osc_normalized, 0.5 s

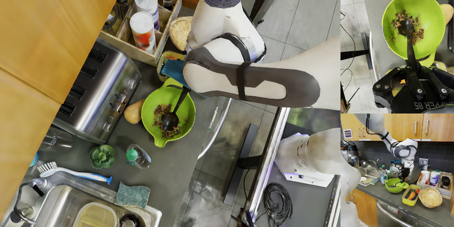R 450 -58 144, 4 21 -98, 98 -19 0, 18. Camera 416 204 871, 8 -21 -97, -93 -36 0

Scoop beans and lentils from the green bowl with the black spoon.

[-0.010, -0.069, -0.076, 0.510, -0.100, -0.001, 1.00]
